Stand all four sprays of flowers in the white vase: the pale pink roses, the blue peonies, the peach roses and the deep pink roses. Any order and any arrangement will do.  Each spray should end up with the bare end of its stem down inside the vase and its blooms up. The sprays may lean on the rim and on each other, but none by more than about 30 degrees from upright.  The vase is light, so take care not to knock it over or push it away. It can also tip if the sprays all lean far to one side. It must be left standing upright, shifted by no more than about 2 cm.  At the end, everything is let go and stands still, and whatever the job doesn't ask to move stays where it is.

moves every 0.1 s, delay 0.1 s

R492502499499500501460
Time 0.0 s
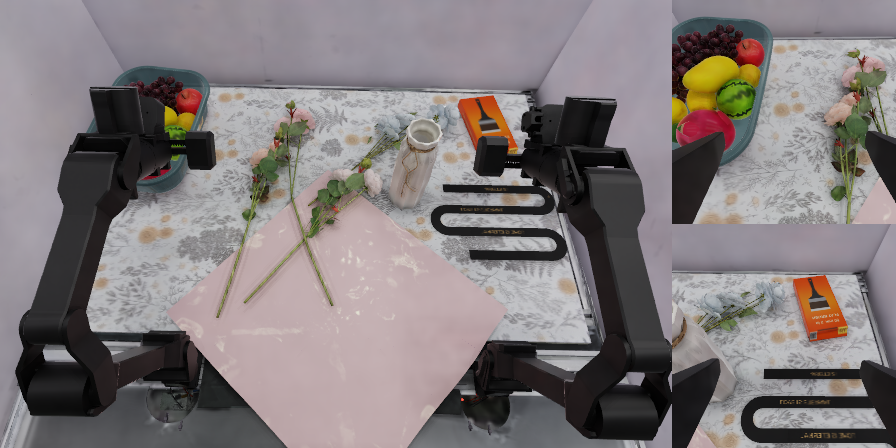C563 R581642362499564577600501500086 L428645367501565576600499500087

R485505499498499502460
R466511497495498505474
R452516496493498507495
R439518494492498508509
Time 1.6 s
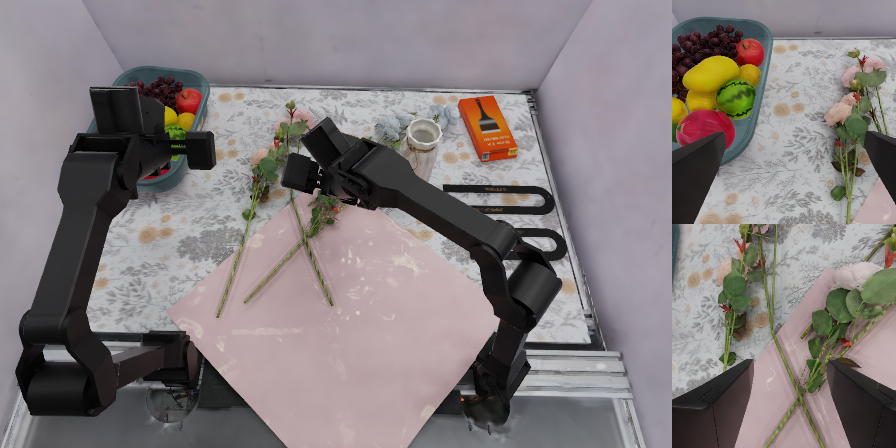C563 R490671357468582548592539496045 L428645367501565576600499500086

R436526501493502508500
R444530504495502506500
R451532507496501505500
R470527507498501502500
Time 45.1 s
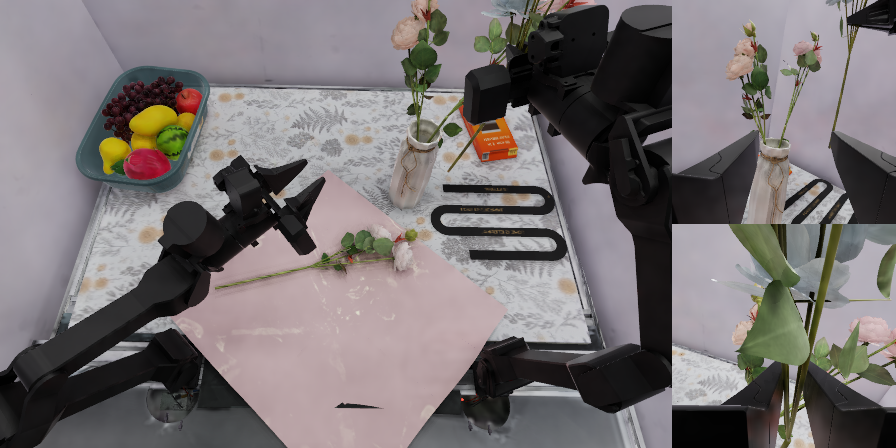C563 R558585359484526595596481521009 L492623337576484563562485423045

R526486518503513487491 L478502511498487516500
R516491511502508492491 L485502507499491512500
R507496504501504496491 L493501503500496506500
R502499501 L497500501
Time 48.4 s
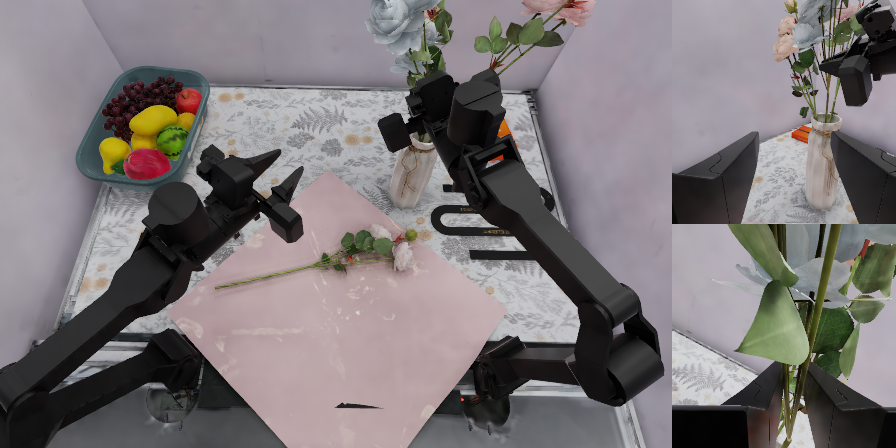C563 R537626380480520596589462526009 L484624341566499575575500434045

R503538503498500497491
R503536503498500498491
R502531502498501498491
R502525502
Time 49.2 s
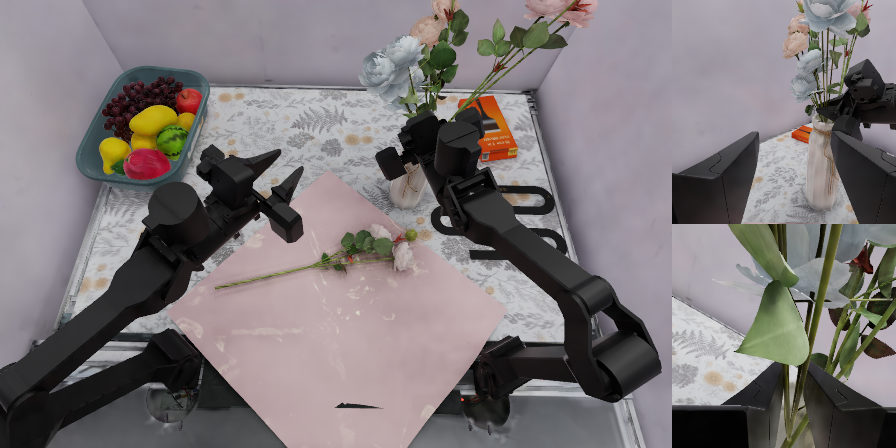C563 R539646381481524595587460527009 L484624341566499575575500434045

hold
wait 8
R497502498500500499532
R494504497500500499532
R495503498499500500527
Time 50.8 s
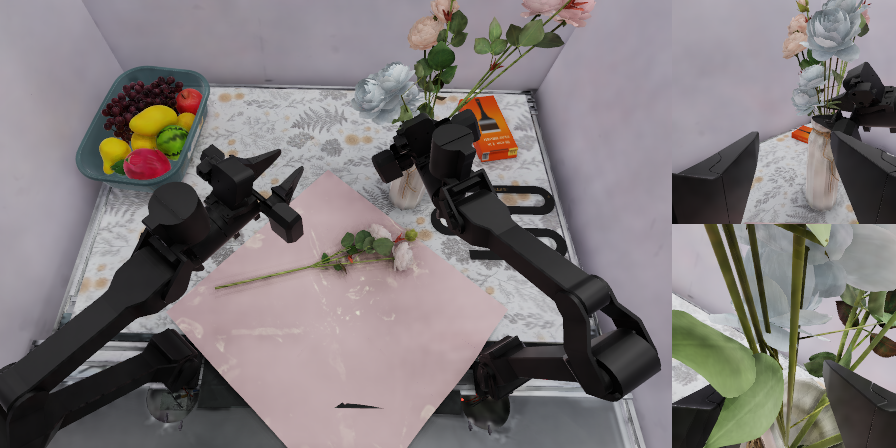C563 R538646380482524595587459527040 L484624341566499575575500434045

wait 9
R502500493 L495501497
R503500486 L490500493500498500500
R505501473 L481501486499497500500
R507501464 L474502482499496500500
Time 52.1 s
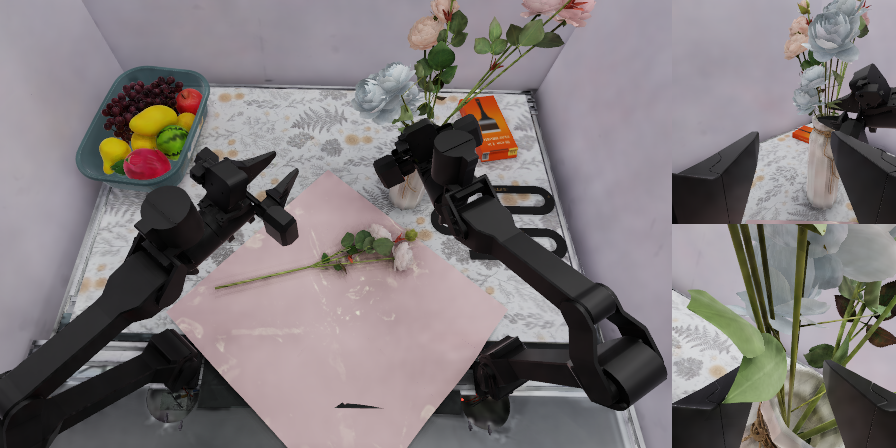C563 R539646374482524595587458527040 L480623338564499577577500436045

R502504457492500510500 L466503477499495500500
R495506455485501518500 L463503474500494500500
R489510462480503523500 L472502480500496500500
R487512471480504523500 L481502487500497500500
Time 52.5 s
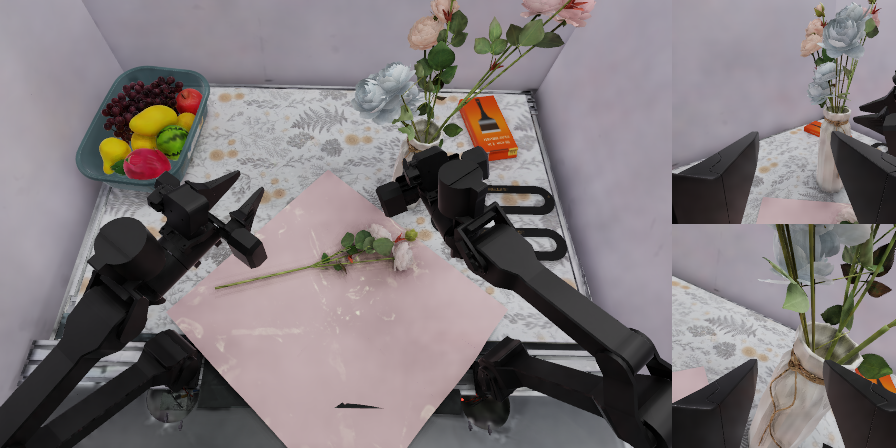C563 R537648359478533592592477530040 L468623330559499580580499441045

R486512477480506522500 L491500494
R484513480480507522500 L498501497
R483512483480510521500
R483513485479512519500
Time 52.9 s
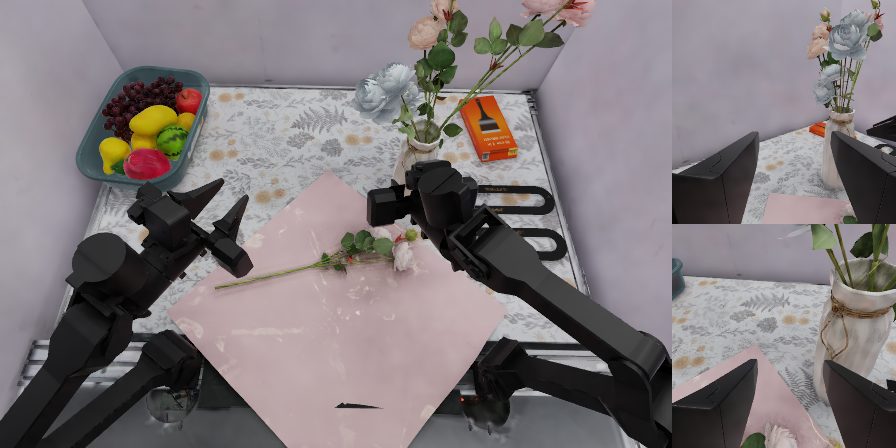C563 R530654349474551582596518520040 L465623327558498581581499442045

R482512486479513517500
R482512488480515516500
R481512489480517515500
R480514490479518513500
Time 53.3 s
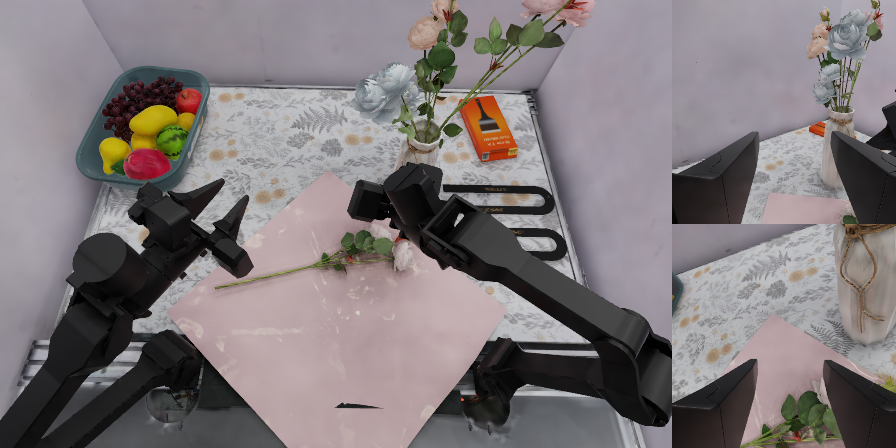C563 R523658344476565572592539495040 L465623327558498581581499442045

R479513491479519512500
R479514491478520511500
R478514492477521510500
R478514493477521509500
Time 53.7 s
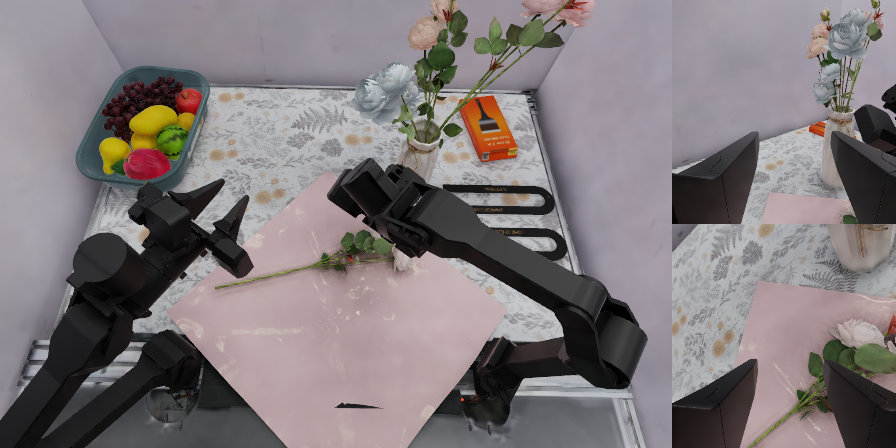C563 R514665340483583554576546454040 L465623327558498581581499442045

R477514493476521507500
R477514494476521505500
R478516494476521504500
R479517495476521503500
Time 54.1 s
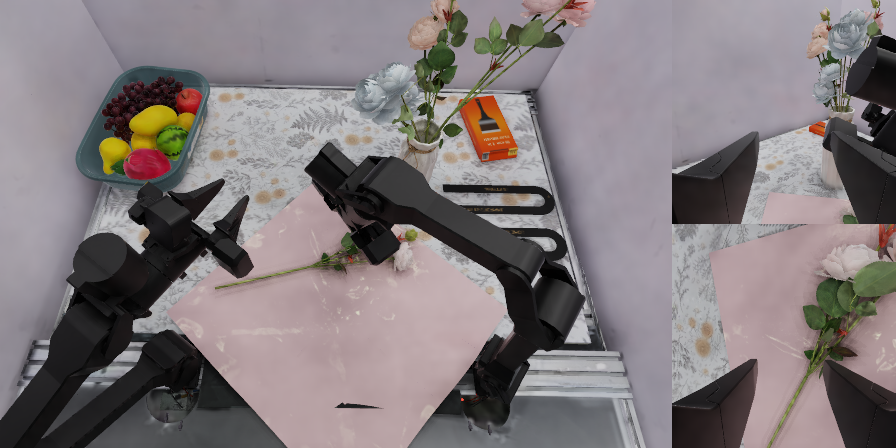C563 R505670338488594532557533425040 L465623327558498581581499442045

R479520495474520501500
R480522495474520500500
R483530494476517497500
R486536493479513495500
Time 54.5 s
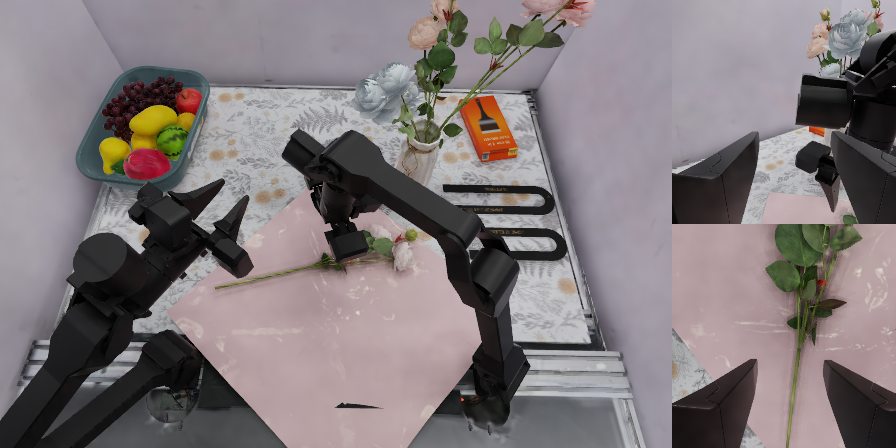C563 R497679336492600501532504405040 L465623327558498581581499442045

R494532496487507495500
R500524497494501496500
R501511498
R501504500
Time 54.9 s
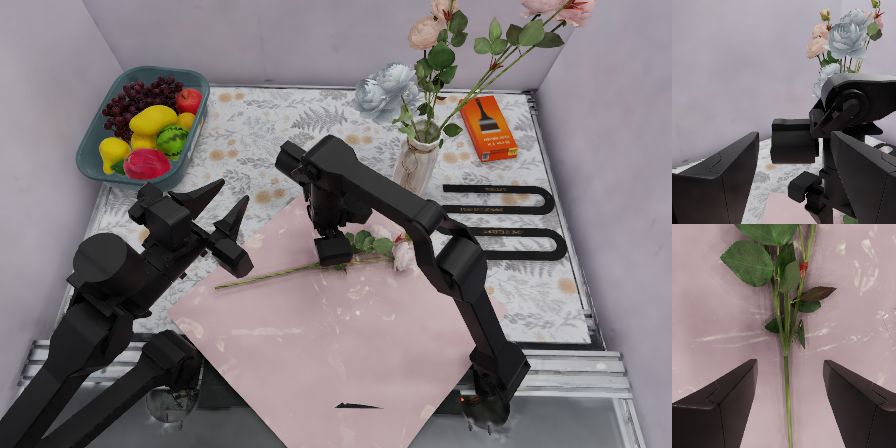C563 R495691334497599485523486404040 L465623327558498581581499442045

hold
hold
R499507498504500501500
R499515497507499502500
R500527496507499502500
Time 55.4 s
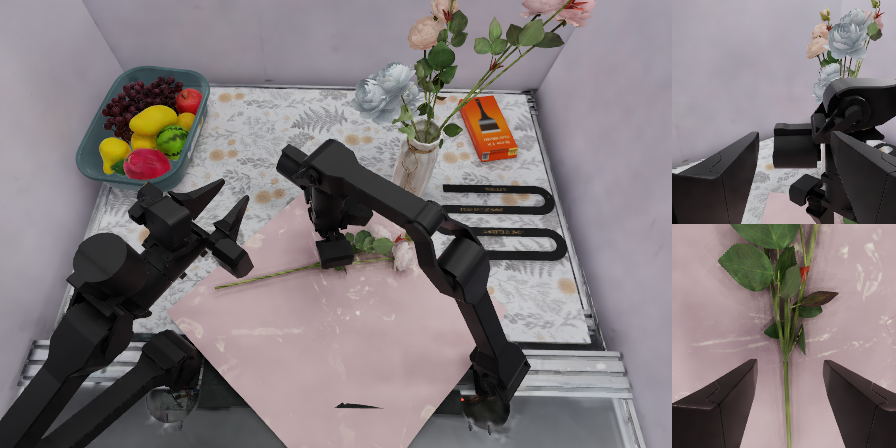C563 R496693334497599488524489404040 L465623327558498581581499442045

R501534496506500502500
R501532498504500501500
R500527499
R500518500
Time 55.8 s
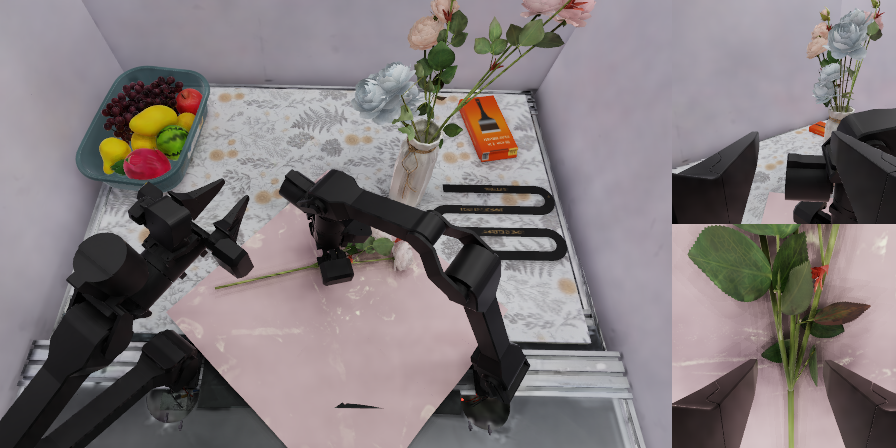C563 R496706332495600495525497403040 L465623327558498581581499442045

R501515499
R500508500
R500503500
hold
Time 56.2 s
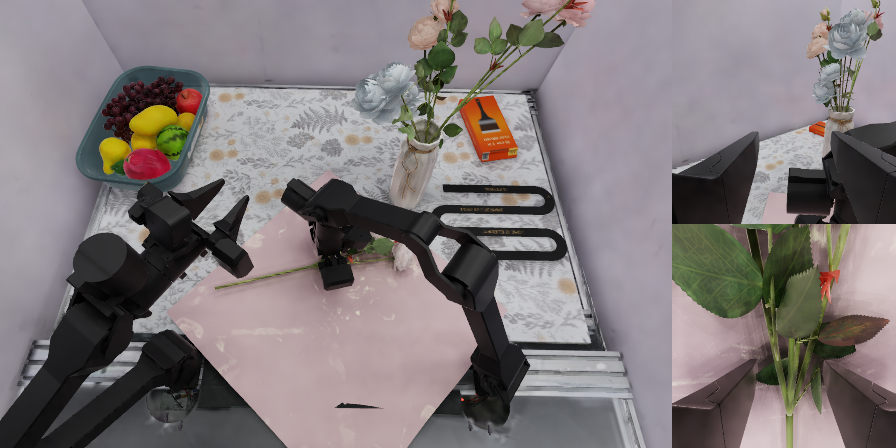C563 R496710332496600495525497403040 L465623327558498581581499442045

hold
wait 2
R500500500500500500460
R500500500499500500460
R500499500500500501475
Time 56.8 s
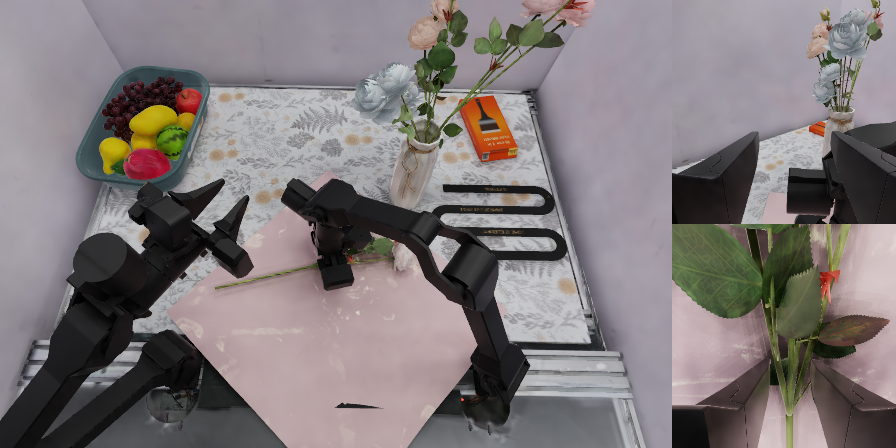C563 R496710332495600495525497403016 L465623327558498581581499442045

R500500500500500501484
R500500500500500500484
R500500500500500500484
R500491500
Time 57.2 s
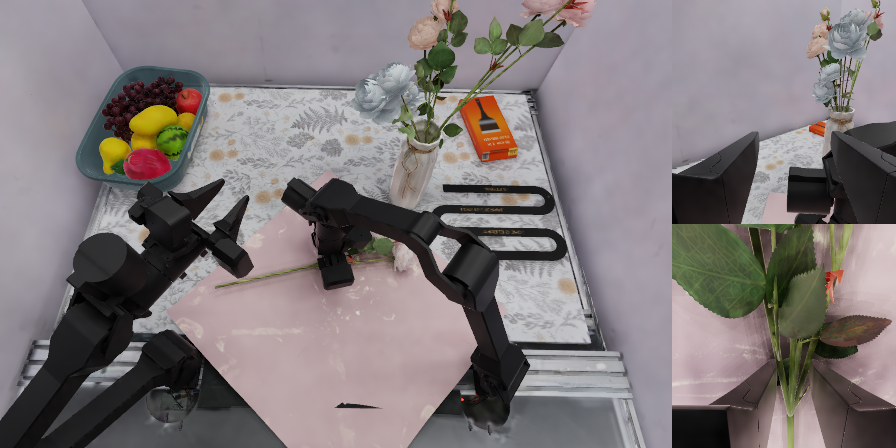C563 R496710332495600495525497403016 L465623327558498581581499442045

R501484500
R501467500
R503456500502500500490
R515445500511498502490
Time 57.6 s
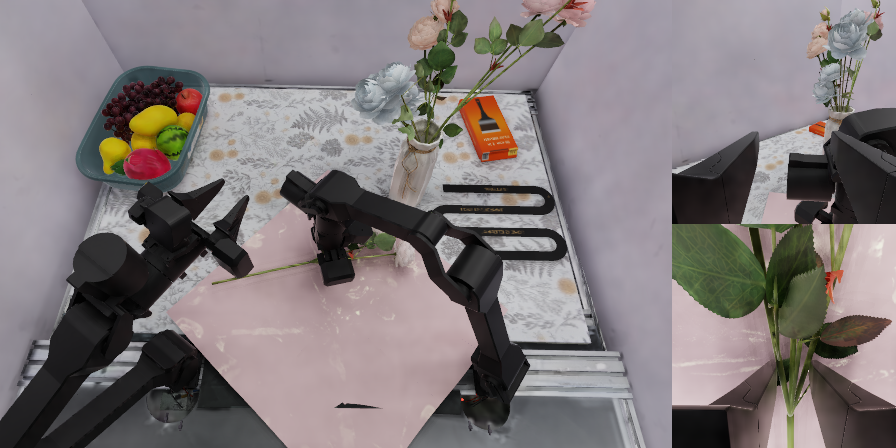C563 R496701332495600496525497403016 L465623327558498581581499442045

R527440499518496503490
R537441499525494503490
R541443499528494503490
R543445500530493503490
